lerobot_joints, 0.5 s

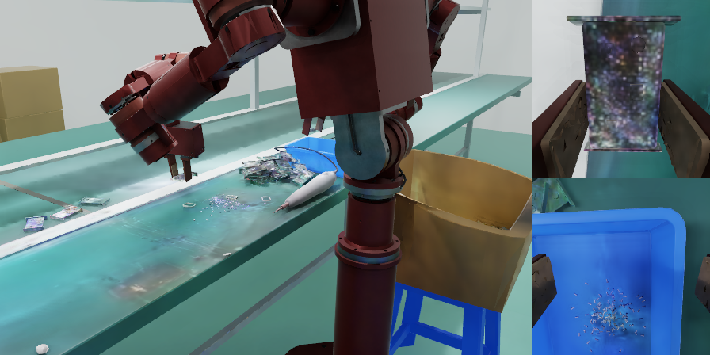R joints 129 -66 -82 -115 29 131 7, 322 -407 106, 21 2 -98, -1 -100 -3, 74. L joints 18 96 -18 -68 -57 87 15, 434 72 57, 3 -17 -98, -99 -13 0, 34. Camera -444 939 440, 55 -78 -31, -82 -58 0
{"right_j1.pos": 129.0, "right_j2.pos": -66.5, "right_j3.pos": -82.5, "right_j4.pos": -115.3, "right_j5.pos": 29.4, "right_j6.pos": 131.4, "right_j7.pos": 6.7, "right_grip.pos": 100, "left_j1.pos": 17.7, "left_j2.pos": 96.1, "left_j3.pos": -18.1, "left_j4.pos": -68.2, "left_j5.pos": -57.5, "left_j6.pos": 87.1, "left_j7.pos": 14.6, "left_grip.pos": 45}

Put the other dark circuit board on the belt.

{"right_j1.pos": 129.0, "right_j2.pos": -66.5, "right_j3.pos": -82.5, "right_j4.pos": -115.3, "right_j5.pos": 29.4, "right_j6.pos": 131.4, "right_j7.pos": 6.7, "right_grip.pos": 100, "left_j1.pos": 10.4, "left_j2.pos": 97.8, "left_j3.pos": -21.1, "left_j4.pos": -38.7, "left_j5.pos": -61.2, "left_j6.pos": 77.9, "left_j7.pos": 19.1, "left_grip.pos": 31}
